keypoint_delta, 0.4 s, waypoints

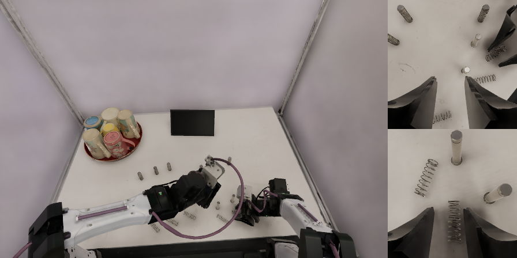R 145 829 286, -84 51 19, 24 4 97, 39. L 37 697 321, 60 56 57, 69 0 -72, 36. Camera 859, -2 75 66, 100 3 0

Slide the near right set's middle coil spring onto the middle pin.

R501513505503502511498499495 L500500500503500497497500503
